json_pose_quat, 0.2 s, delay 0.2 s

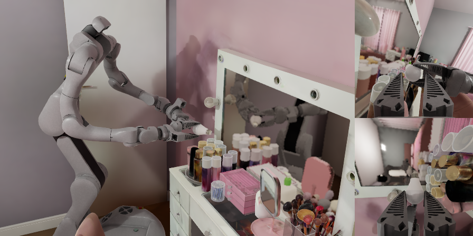R 510 4 279, 75 65 -14, -10 -10 -99, 60. L 496 29 282, 64 -76 -12, -70 -64 31, 74. Camera 591 -1830 1013, -10 93 -34, 99 10 0
{"right": {"position": [0.510, 0.004, 0.279], "rotation": [0.595, -0.687, 0.313, -0.275], "gripper": 0.060}, "left": {"position": [0.496, 0.029, 0.282], "rotation": [0.372, 0.721, -0.205, 0.548], "gripper": 0.074}}

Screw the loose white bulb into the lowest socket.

{"right": {"rotation": [0.595, -0.687, 0.314, -0.275], "gripper": 0.054}, "left": {"position": [0.509, 0.017, 0.279], "rotation": [0.368, 0.723, -0.205, 0.547]}}
